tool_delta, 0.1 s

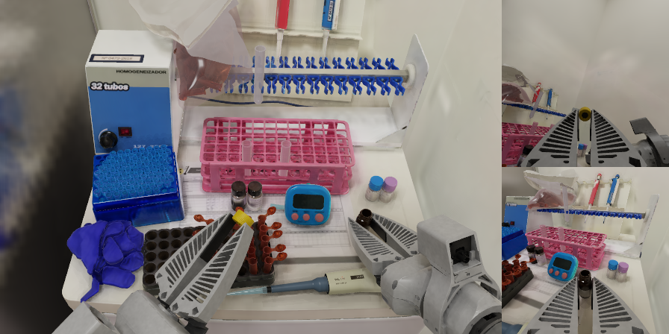R 176 568 392, -32 42 85, 93 -1 36, 23. L -12 449 298, 62 -36 70, 64 -29 -71, 21. Camera 612, 1 75 66, 100 -2 0

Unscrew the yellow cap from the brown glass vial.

R485503506500499503496 L504496488498511499497
